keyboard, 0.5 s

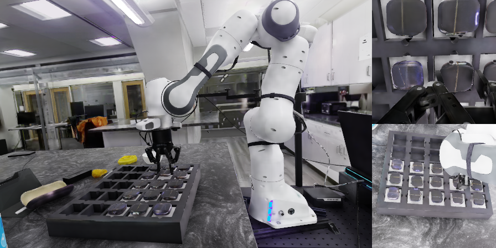R -103 272 762, 0 100 1, 98 0 -21, 44. Camera 349, -1 13 99, 100 8 0

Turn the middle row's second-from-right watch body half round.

> f1 x11
